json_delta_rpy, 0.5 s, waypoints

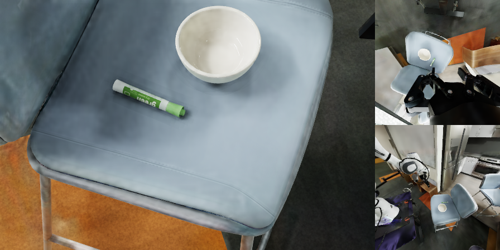R 451 84 417, 20 -10 -97, -9 99 -12, 75. Camera 580 433 823, 3 -45 -89, -100 -8 0

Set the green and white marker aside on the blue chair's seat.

{"arm": {"position": {"x": 57.7, "y": -24.8, "z": -74.6}, "rotation": {"roll": 1.6, "pitch": -1.0, "yaw": -6.4}, "grip": 0.70}}
